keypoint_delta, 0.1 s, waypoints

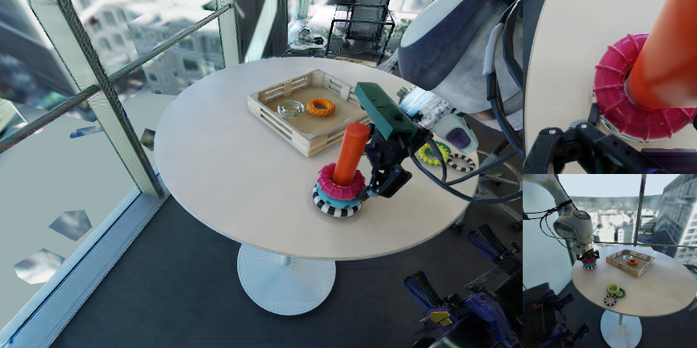R 181 398 347, -45 89 -4, -8 0 100, 87. Camera 453, -1 73 68, 100 2 0

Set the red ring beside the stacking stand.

R505485497498499509499499488
